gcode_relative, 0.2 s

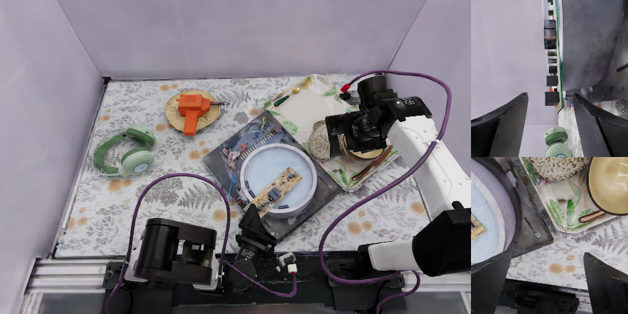R 290 -266 179, 40 7 -91, 16 -99 -1, 84. L 143 -10 93, 89 -45 -5, -6 -2 -100, 52. Camera -127 25 847, 51 2 -86, 0 -100 -2

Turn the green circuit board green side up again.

T1 G91 G1 X0.0 Y0.0 Z0.0 A0.0 B0.0 C0.0 S84.5
T2 G91 G1 X0.1 Y0.1 Z0.0 A0.0 B0.0 C0.0 S52.2
